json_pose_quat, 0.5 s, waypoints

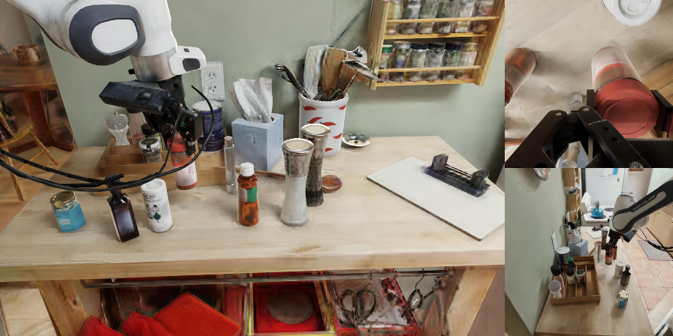R 482 42 165, 14 5 -99, -34 94 0, 55. Camera 176 -568 494, 55 66 -50, 76 -65 -3
{"arm": {"position": [0.482, 0.042, 0.165], "rotation": [0.075, -0.172, 0.982, 0.015], "gripper": 0.055}}

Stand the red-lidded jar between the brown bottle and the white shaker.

{"arm": {"position": [0.481, -0.019, 0.130], "rotation": [0.086, -0.172, 0.981, 0.016], "gripper": 0.015}}
